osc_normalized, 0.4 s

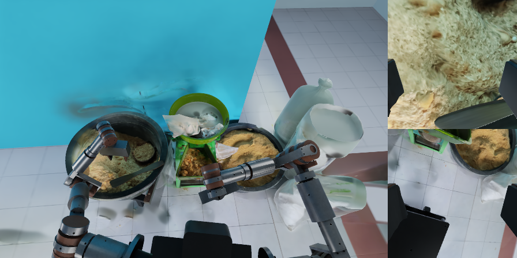R 277 -66 784, 39 -13 -91, 37 -89 28, 72. L 461 452 622, 0 1 -100, 2 -100 -1, 72. Camera -90 40 1741, 57 3 -82, 9 -100 3

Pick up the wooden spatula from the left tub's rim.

[-0.164, -0.167, 0.115, -0.174, 0.050, 0.008, -0.98, 0.000, 0.000, 0.000, 0.000, 0.000, 0.000, -1.00]
